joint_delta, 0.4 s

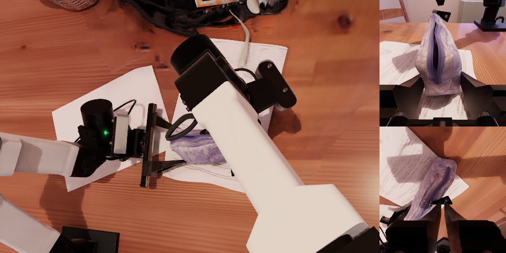R joints 39 105 84 -67 -13 94, 240 -53 124, -13 21 -97, -84 -55 0, 4. L joints -14 114 27 39 69 43, 234 80 32, 0 -97 -26, -100 0 1, 53. Camera 150 -250 744, 16 41 -90, 7 -91 -40

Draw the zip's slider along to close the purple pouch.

R496444419592520824499 L500500500500500500459
